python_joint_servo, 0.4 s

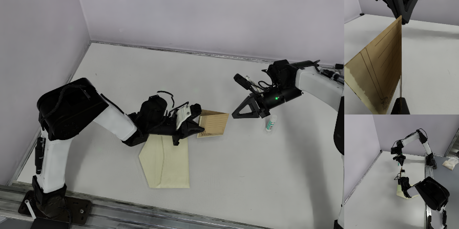R joints 22 125 100 -64 -63 -43, 334 -99 155, -33 83 -46, -77 4 64, 0. L joints -43 116 48 47 28 9, 303 6 93, 27 -91 -32, -96 -29 0, 1. Camera -215 9 863, 59 10 -80, 16 -99 0
right.servo_j([0.387, 2.184, 1.747, -1.118, -1.100, -0.758])
right.gripper.move(0.000)
left.servo_j([-0.753, 2.019, 0.835, 0.826, 0.495, 0.164])
left.gripper.move(0.001)

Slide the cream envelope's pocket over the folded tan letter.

right.servo_j([0.402, 2.246, 1.868, -1.198, -0.988, -0.679])
right.gripper.move(0.025)
left.servo_j([-0.581, 1.817, 0.739, 0.581, 0.771, 0.357])
left.gripper.move(0.000)
